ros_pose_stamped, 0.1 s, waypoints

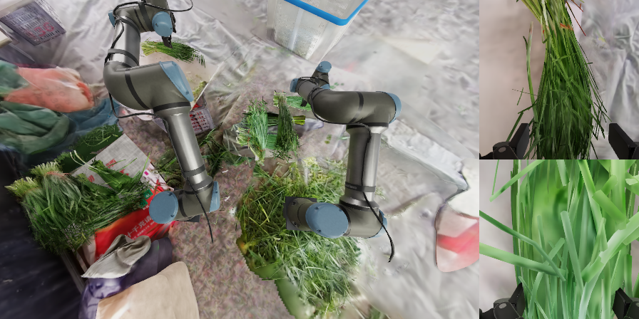R 828 -418 28, 0 0 -100, -100 10 0, 87. L 929 481 387, 37 25 -90, 92 -21 32, 87. Camera 51 9 946, 28 4 -96, 7 -100 -2
right_pose: {position: {x: 0.8278, y: -0.4182, z: 0.0278}, orientation: {x: 0.672, y: -0.741, z: -0.001, w: 0.001}}
right_gripper: {position: 0.0869}
left_pose: {position: {x: 0.9292, y: 0.4809, z: 0.3869}, orientation: {x: 0.744, y: 0.628, z: 0.226, w: 0.025}}
left_gripper: {position: 0.0872}

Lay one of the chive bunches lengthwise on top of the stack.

right_pose: {position: {x: 0.8279, y: -0.4183, z: 0.0254}, orientation: {x: 0.667, y: -0.745, z: -0.001, w: 0.001}}
right_gripper: {position: 0.0872}
left_pose: {position: {x: 0.9291, y: 0.4811, z: 0.3869}, orientation: {x: 0.742, y: 0.630, z: 0.228, w: 0.024}}
left_gripper: {position: 0.0873}
